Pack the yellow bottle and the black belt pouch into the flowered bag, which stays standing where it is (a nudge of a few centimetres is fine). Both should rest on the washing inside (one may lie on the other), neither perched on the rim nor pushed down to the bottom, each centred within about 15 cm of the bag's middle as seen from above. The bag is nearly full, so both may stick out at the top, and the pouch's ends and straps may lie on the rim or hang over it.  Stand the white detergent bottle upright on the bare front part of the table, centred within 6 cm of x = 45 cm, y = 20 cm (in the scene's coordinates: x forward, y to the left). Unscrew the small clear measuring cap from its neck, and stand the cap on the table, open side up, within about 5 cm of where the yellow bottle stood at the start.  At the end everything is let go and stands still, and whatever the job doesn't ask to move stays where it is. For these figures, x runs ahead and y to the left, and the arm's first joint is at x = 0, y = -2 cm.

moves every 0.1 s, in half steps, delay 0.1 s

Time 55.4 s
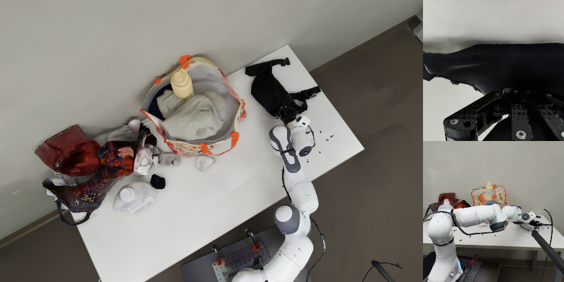C575 R601890405482547586402500480000e590826246

R460504507500488500500
R453508493500492500500
R449510482500494500500
R460508480
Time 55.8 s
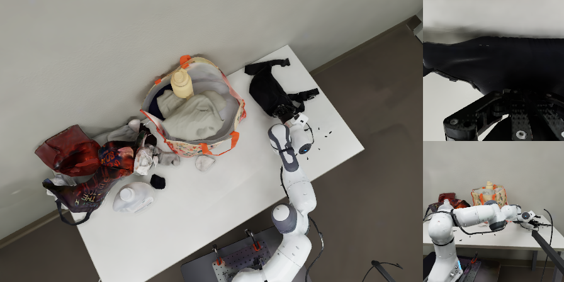C575 R596891406479548585403500476000e588826247

R461504476
R463500473
R463500470497496500500
R467500471
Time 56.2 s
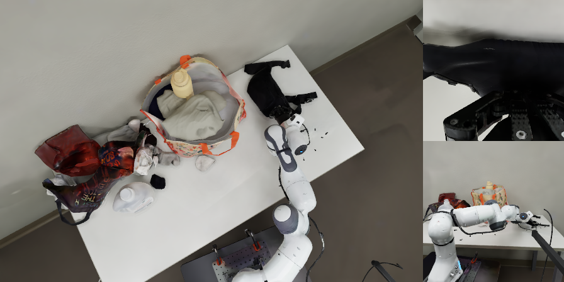C575 R592891405479547586403500476000e589825247

R469500472
R471500471
R471500471
R470500473
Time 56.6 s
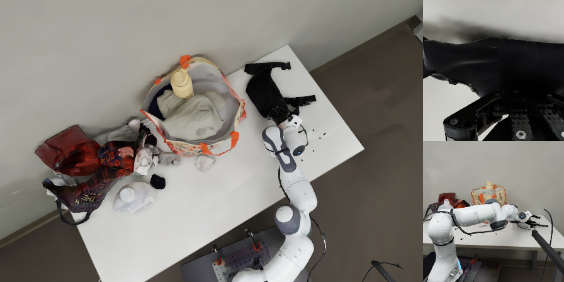C575 R589891403478548585403500475000e590823246

R470500473
R473500475
R479500477
R483498480
